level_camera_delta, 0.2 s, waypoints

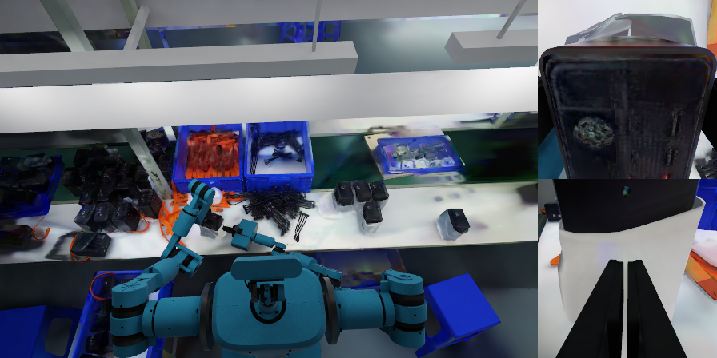R -244 1383 646, -93 12 35, 35 -1 94, 2. L -336 1326 680, -4 100 2, 35 0 94, 72. Camera 1470, -1 83 56, 100 2 0

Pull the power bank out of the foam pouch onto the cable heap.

R500500500500500500498 L502500499499500499500
